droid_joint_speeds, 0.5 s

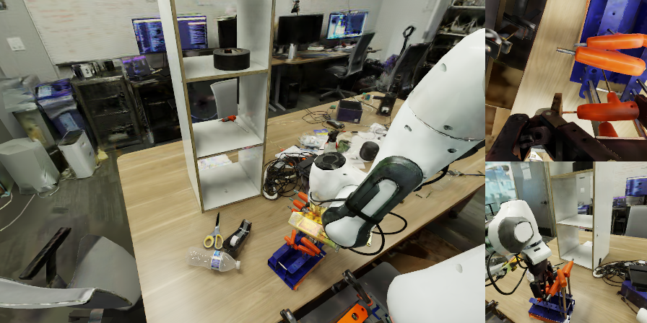R joints -29 -4 17 -165 -36 164 87, 348 -74 179, 3 -18 -98, 91 41 -5, 70. Camera 28 368 832, 73 -36 -59, -44 -90 0

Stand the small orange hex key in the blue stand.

[-0.03, 0.09, 0.04, 0.07, -0.64, -0.10, 0.63, 0.33]
